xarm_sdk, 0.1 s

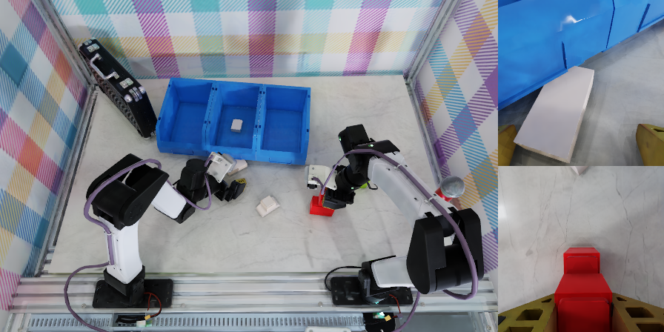R 228 -205 97, 5 33 -94, 99 -15 0, 31. L 348 56 16, 63 -61 -48, -69 -72 0, 83. Camera -165 -12 950, 50 1 -87, -1 -100 -2
right.set_servo_cartesian([227.7, -204.7, 96.9, -179.8, -19.6, 81.2])
right.set_gripper_position(277)
left.set_servo_cartesian([348.3, 56.1, 15.6, -179.8, -61.5, -44.1])
left.set_gripper_position(737)

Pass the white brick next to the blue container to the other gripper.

right.set_servo_cartesian([227.7, -204.7, 97.2, -179.9, -19.6, 81.2])
right.set_gripper_position(0)
left.set_servo_cartesian([348.2, 56.0, 15.7, -179.8, -61.5, -44.2])
left.set_gripper_position(708)
